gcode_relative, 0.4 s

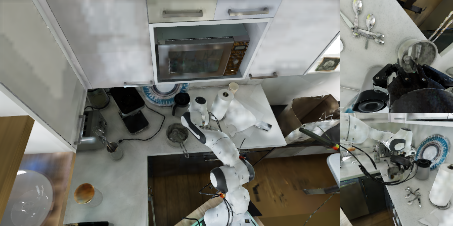R 643 -168 140, 9 16 -98, -18 97 14, 40. Camera 115 309 1439, 45 -28 -85, -53 -85 0

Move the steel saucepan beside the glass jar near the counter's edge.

G91 G1 X0.2 Y-6.4 Z0.4 A-0.9 B0.0 C-0.1 S40.9
